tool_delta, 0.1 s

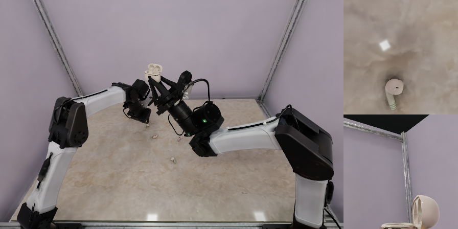R -53 265 450, -61 -63 48, 58 6 81, 23. L -151 610 641, 16 94 29, 89 -1 -46, 28. Camera 674, -1 67 75, 100 2 0

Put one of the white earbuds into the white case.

R498500500500500499477 L501498498501501500499
